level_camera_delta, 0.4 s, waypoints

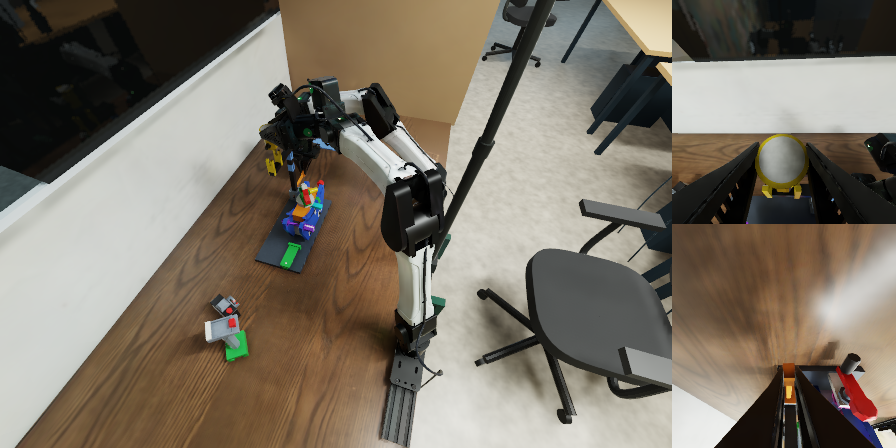R -118 721 813, -9 97 -23, 95 2 -30, 11. L -171 430 641, -92 26 28, 30 3 95, 45. Camera 782, 0 79 62, 100 0 0

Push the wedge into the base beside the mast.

R502514498497500497489 L500500500500500500489
